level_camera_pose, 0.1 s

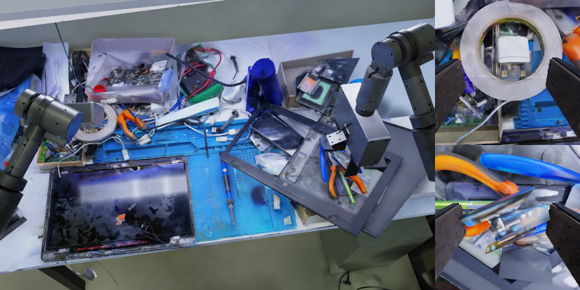R 285 803 431, 2 99 -13, -16 13 98, 62. L -329 829 547, -2 89 46, 100 0 4, 65. Camera 912, 0 86 50, 100 0 0
R571701358502599487484513598062 L418707387498589546600500504065

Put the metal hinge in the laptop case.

R571702358502599487483513598051 L417708387498589546600500505066
